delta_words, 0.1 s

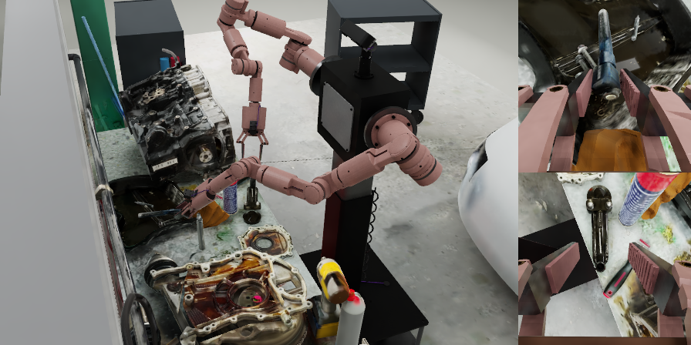R -28 1102 1711, -6 91 -42, -100 -5 3, 56. L -283 1208 1519, -66 71 25, 8 -26 96, 31. Camera 1263, 0 56 83, 100 0 0

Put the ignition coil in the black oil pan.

R right 0 tipaway 0 open 1 L left 1 down 2 tipaway 0 open 12
